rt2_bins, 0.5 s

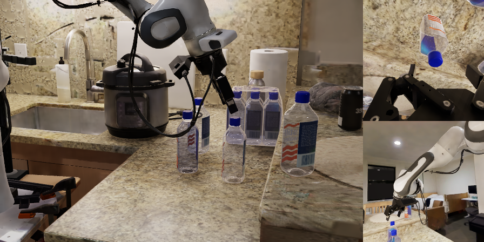R 625 176 87, 39 11 -92, -26 97 0, 87. Camera 662 -967 377, -14 95 -28, 99 15 0

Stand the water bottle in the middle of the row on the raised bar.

0 128 128 128 128 128 128 1
